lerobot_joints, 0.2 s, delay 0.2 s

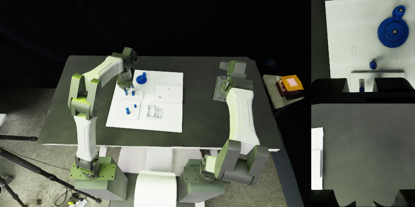R joints -11 73 65 -48 -1 -1, 290 -305 168, 56 -10 -83, -18 -98 0, 29. L joints -17 120 97 -53 -8 -10, 407 142 57, 28 6 -96, -9 -99 -9, 7. Camera -172 -42 878, 52 3 -85, 3 -100 -1
{"right_j1.pos": -11.4, "right_j2.pos": 73.0, "right_j3.pos": 65.4, "right_j4.pos": -48.1, "right_j5.pos": -0.8, "right_j6.pos": -0.7, "right_grip.pos": 39, "left_j1.pos": -17.3, "left_j2.pos": 120.0, "left_j3.pos": 97.4, "left_j4.pos": -52.6, "left_j5.pos": -8.4, "left_j6.pos": -10.5, "left_grip.pos": 10}

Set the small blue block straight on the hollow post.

{"right_j1.pos": -11.4, "right_j2.pos": 73.0, "right_j3.pos": 65.4, "right_j4.pos": -48.1, "right_j5.pos": -0.8, "right_j6.pos": -0.7, "right_grip.pos": 39, "left_j1.pos": -17.5, "left_j2.pos": 120.9, "left_j3.pos": 96.6, "left_j4.pos": -51.3, "left_j5.pos": -9.8, "left_j6.pos": -11.4, "left_grip.pos": 0}
